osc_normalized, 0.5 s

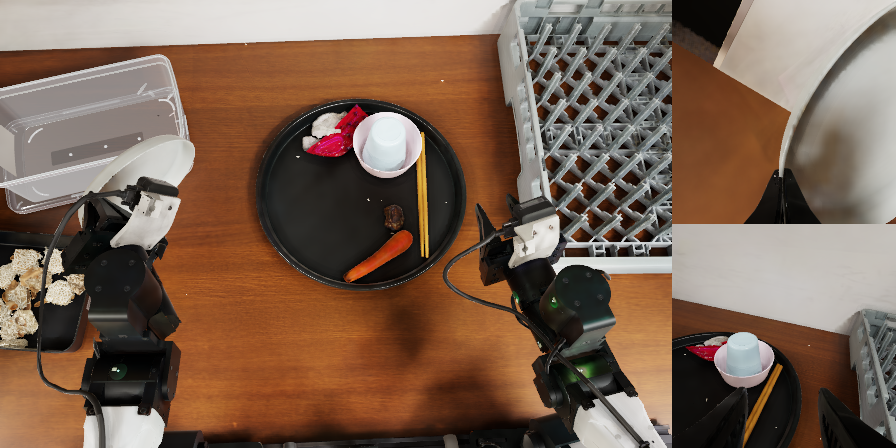R 309 -182 208, 96 23 -17, 25 -97 9, 40. L 312 325 274, 86 49 -14, 19 -56 -81, 2. Camera 28 47 893, 37 -2 -93, -5 -100 0

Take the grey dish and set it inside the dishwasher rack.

[0.149, 0.161, 0.067, -0.025, 0.026, 0.135, 0.15, 0.188, -0.417, 0.014, -0.214, 0.033, -0.347, 1.00]
